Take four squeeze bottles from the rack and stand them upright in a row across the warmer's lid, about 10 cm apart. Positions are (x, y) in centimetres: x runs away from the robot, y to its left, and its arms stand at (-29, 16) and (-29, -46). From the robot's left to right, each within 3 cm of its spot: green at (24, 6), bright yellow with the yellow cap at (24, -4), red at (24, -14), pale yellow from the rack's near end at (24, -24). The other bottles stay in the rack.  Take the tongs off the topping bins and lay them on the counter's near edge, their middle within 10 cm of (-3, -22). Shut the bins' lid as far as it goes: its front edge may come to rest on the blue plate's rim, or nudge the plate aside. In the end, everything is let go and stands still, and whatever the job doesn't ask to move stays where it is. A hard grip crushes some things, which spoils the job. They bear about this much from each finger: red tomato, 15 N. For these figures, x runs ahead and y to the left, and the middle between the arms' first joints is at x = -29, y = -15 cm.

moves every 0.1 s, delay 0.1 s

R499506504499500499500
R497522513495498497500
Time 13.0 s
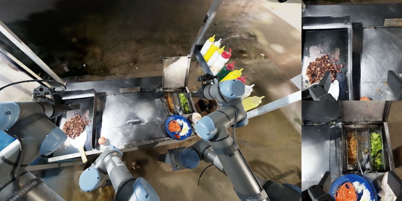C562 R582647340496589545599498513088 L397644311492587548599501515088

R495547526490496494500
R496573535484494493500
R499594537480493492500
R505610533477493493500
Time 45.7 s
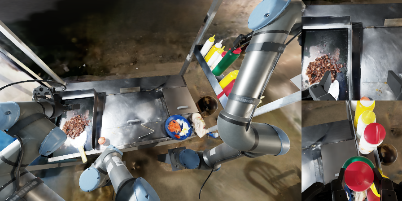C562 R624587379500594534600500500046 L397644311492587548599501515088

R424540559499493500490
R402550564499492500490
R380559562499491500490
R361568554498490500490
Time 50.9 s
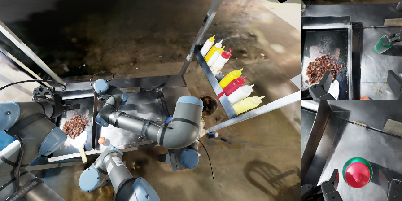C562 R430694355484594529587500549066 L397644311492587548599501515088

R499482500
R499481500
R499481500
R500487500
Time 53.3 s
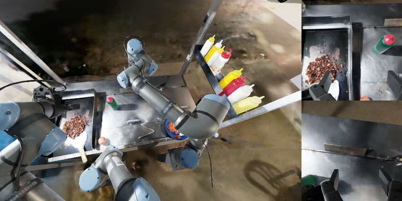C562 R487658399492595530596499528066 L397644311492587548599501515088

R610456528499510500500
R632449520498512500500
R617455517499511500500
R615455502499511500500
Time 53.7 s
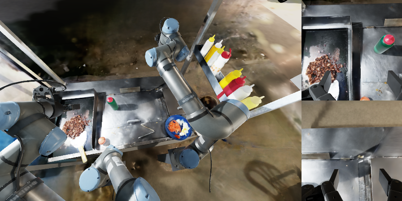C562 R533639411497595530599499513066 L397644311492587548599501515088

R631452487499512500500
R616457488499510500500
R606460475499510500500
R613457461499511500500
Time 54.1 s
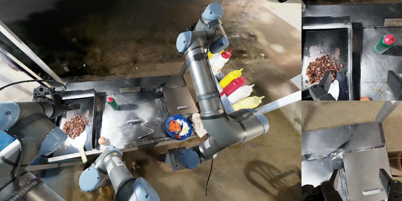C562 R574624407501596529600499501066 L397644311492587548599501515088

R599462465500510500500
R585466458500509501500
R584466449499510501500
R606456429499513501500
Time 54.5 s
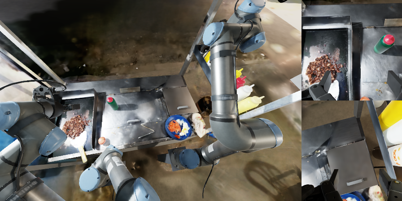C562 R609610393504596528599499488066 L397644311492587548599501515088

R582463432500510500500
R563471440500508500500
R543479453500506500500
R525487471500504500500
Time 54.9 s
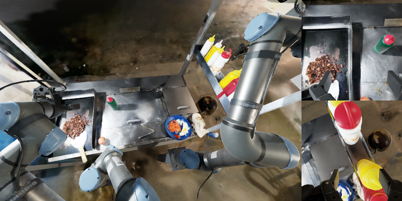C562 R639597370507596527597500475066 L397644311492587548599501515088

R510495487
R503498497
hold
hold
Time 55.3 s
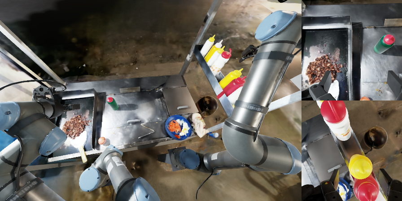C562 R643595365508596527596500473066 L397644311492587548599501515088

hold
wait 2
R502506499
R503511498
R504514498
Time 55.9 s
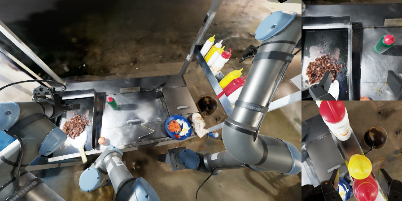C562 R644596365508596526596500473066 L397644311492587548599501515088

R504512498
R504512499
R503512499
R502513499
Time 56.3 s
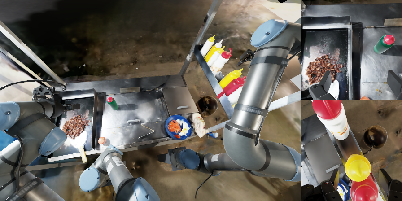C562 R645601364508596526596500473066 L397644311492587548599501515088

R501513499
R501513499
R500513499
R500513499
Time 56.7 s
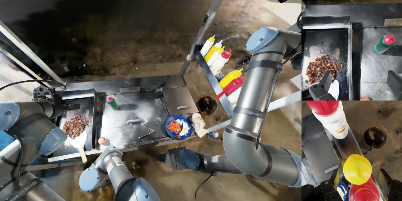C562 R646606364508596526596500473066 L397644311492587548599501515088

R500513499
R500513500
R500514500
R500513500
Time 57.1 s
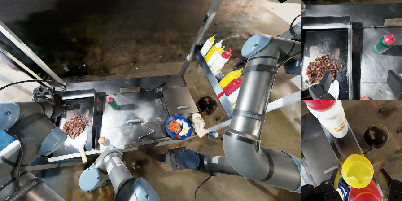C562 R646611364508596526596500473066 L397644311492587548599501515088

R500511499
R500506499500500500460
R499502499500500500460
R499499500500500500460
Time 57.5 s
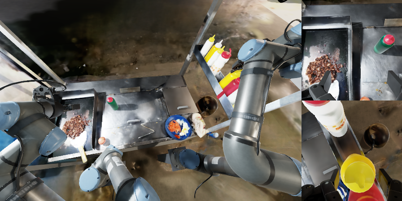C562 R646615364508596526596500473057 L397644311492587548599501515088

R499499500500500500460
R500499500500500500460
R500499500501500500460
R500499500501500500460
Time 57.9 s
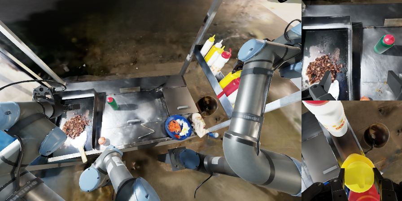C562 R646615364508596526596500473046 L397644311492587548599501515088

hold
hold
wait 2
R500494500
R500489500
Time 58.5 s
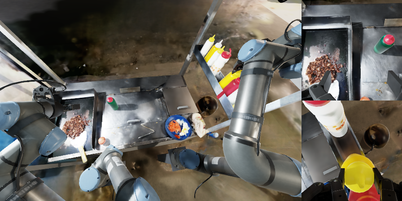C562 R646615364508596527596500473046 L397644311492587548599501515088

R500485501
R500486501
R500485501
R500485501
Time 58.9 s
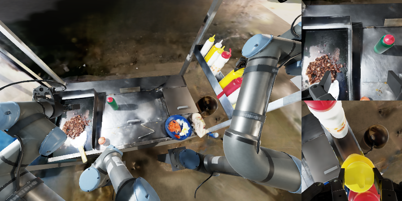C562 R646609364508596527596500473046 L397644311492587548599501515088

R500485501
R500485501
R500485500
R500485501
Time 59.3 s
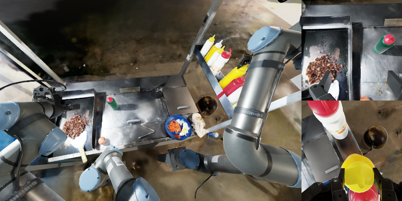C562 R646603364508596527596500473046 L397644311492587548599501515088

R500486501
R500486501
R500486501
R500485501
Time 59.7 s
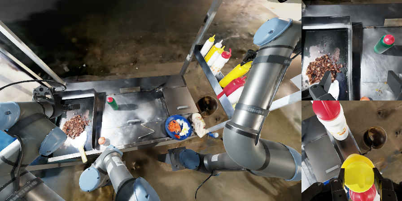C562 R646598364508596527596500473046 L397644311492587548599501515088

R498486501
R497486500
R493488500
R491489500
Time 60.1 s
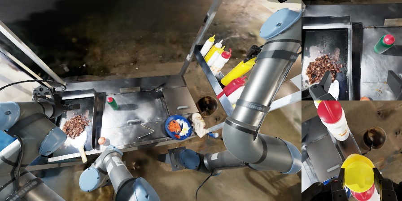C562 R645592363508596527596500473046 L397644311492587548599501515088

R487491500
R487492500
R486493500
R487492500
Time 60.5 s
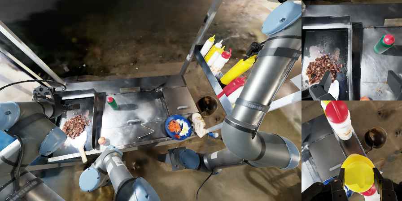C562 R641589363508596527596500473046 L397644311492587548599501515088

R487492500
R487493500
R487493499
R487493499
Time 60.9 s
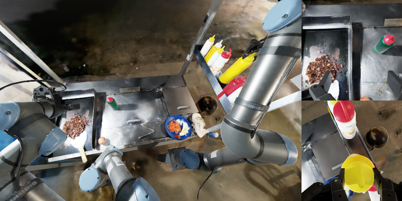C562 R636585363508596527596500473046 L397644311492587548599501515088

R491495500
R496499501
hold
hold
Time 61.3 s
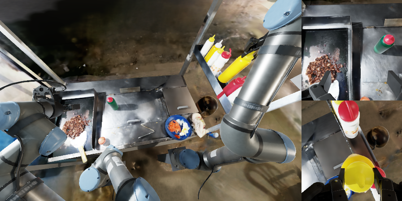C562 R633584362508596527596500473046 L397644311492587548599501515088

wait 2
R496503506
R484510520499498500490
R465521541499495500490
R442534559499492500490
R418547571500491500490
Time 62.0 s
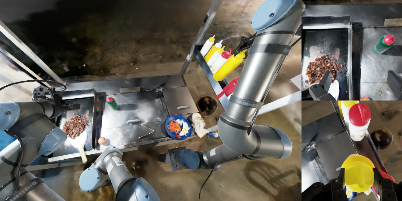C562 R625589372507596526597500477046 L397644311492587548599501515088

R394559574499489501490
R371570570499488500490
R411547542499492500490
R399553532500492500490
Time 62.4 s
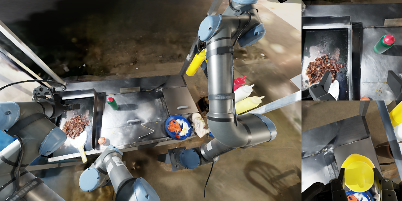C562 R587610397503596526600500490046 L397644311492587548599501515088

R376566524500490500490
R388559518500490500490
R388561503500490500490
R371572488500489500490
